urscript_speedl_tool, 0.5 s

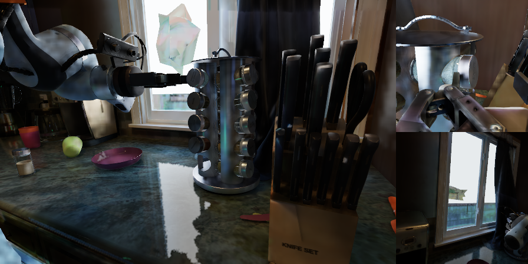R -34 -14 466, 97 0 -23, -23 -2 -97, 69. Camera 278, -1 24 97, 100 4 0

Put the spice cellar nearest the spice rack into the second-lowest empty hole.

speedl(in_tool([0.001, 0.021, 0.025, 0.01, 0.00, 0.00]), a=5)
rq_move(56)
